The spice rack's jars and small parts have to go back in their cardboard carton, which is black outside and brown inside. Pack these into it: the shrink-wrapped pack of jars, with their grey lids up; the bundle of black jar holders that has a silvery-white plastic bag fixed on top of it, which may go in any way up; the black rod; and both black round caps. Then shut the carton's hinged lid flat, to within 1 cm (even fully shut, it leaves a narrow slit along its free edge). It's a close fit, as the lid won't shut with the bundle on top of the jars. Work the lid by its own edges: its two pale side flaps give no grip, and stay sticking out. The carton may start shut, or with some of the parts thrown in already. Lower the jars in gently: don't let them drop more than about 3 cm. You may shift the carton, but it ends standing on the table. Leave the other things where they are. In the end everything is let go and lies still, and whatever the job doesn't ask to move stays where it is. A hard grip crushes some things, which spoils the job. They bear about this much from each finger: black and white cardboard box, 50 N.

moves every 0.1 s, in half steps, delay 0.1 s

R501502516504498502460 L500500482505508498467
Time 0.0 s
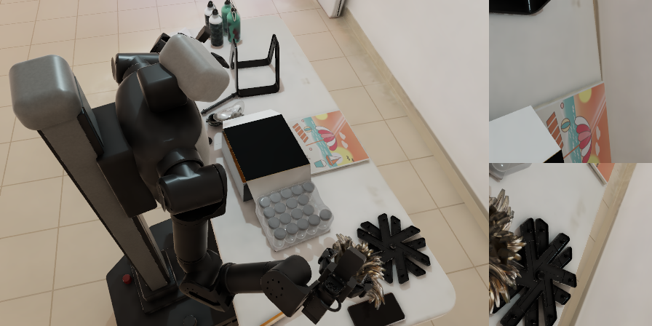C554 R581750344554560559573500432093e475741334 L489751543581558501504496400093e400739473

R502504534505496503460 L497502463511514496467
R506508571513494506460e505498494 L491506425521528492472
R509510599518492508460e510498493 L488506397532542488487e424478422
R506514620517486510460 L483512377536548488500e405462425
R508514630521486512460 L477516365538552489500
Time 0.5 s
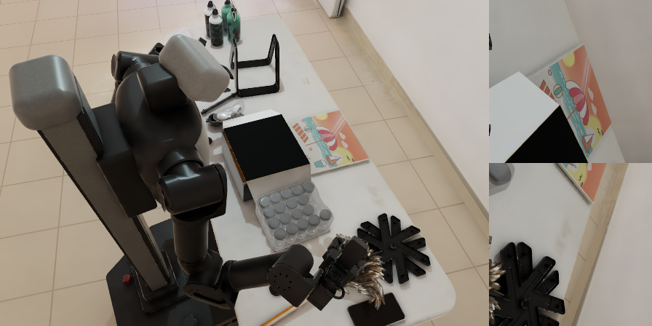C554 R582752359549556567576511436041e477741334 L488751526585552491480517404060e391736462

R511510638524486511467 L480516358538554489500
R513510637524488511481e532502526 L481516361538552489500e424444469
R513510637524488511494e534498522 L483516362539552487500e422438492
R509514632521486512500 L480520358538556489500
R510512635523486513500 L493536369536552490500
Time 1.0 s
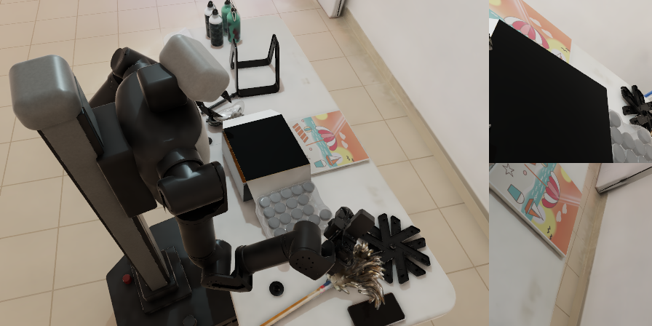C554 R585755392536546581580530448000e484742343 L485753492582549470444554437060e373725452

R509510637523486513500 L509548383534548489500e479480535
R508510634524488511500e534494540 L519556412524536491500e487488551
R505512635524488511500e530492534 L520562434515528496500
R491522628517490510500 L520548463508516497500
R480520632515490509500 L518528480505510498500e507504532
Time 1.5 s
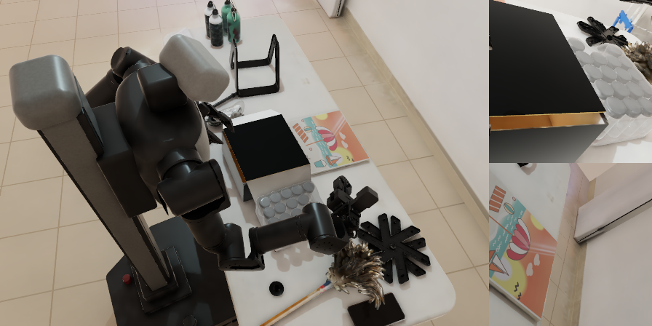C554 R587759426523532592580547464000e492741354 L488766469573553456434570473060e370722458

R465522627514490507500 L510514493e494492532
R462526615511494505500 L502506496
R462526595508494506500 L498504499
R464526578504494506500
R478516552503496504500 Le491488515
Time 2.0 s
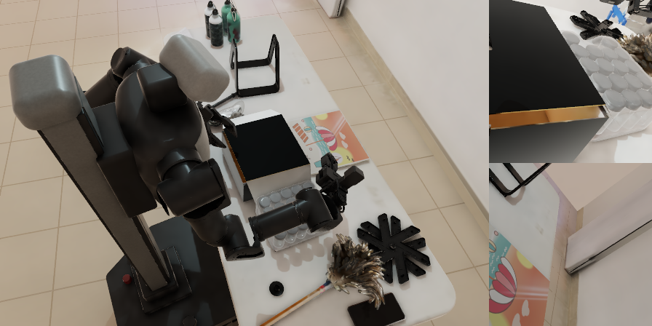C554 R580765454516523596579555474000e493740361 L490768467572553455433571477060e371723462

R485506537 Le489486519
R496504518e508498488 L497502496
R497500507e508500488
hold
hold
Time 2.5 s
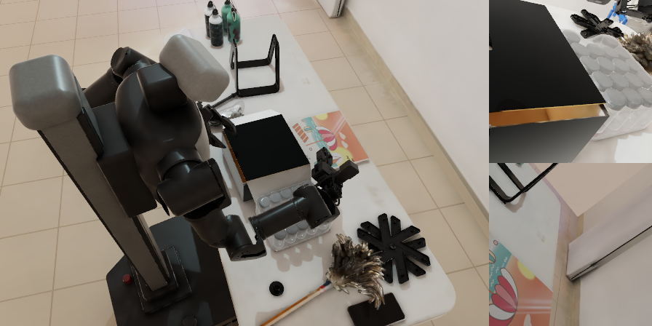C554 R577766461514522597579556476000e494740360 L490768467572553455433571477060e370721464

hold
hold
hold
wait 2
L507510503
L514520507
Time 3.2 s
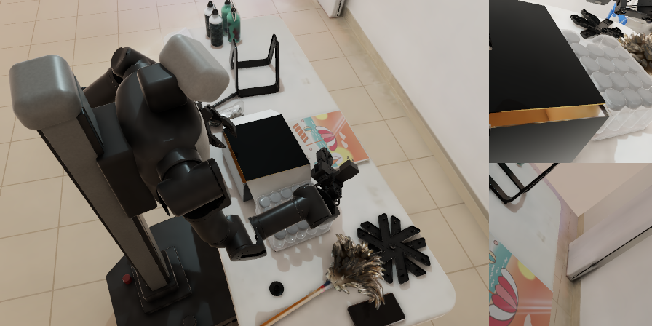C554 R577766461514522597579556476000e494740360 L490769467572553455433571477060e370721465

L523528508
Re514498469 L526532510
Re520496463 L532500511
R499506497 L534466512
R498498504 L540420514501500494500
